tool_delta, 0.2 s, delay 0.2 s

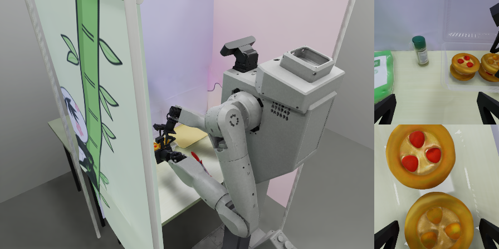R -148 1089 1410, -38 91 -18, -42 0 91, 88. L -177 999 1190, -60 36 72, 77 1 64, 89. Camera 1149, 0 56 83, 100 0 0

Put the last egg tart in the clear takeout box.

R514498453496509499502
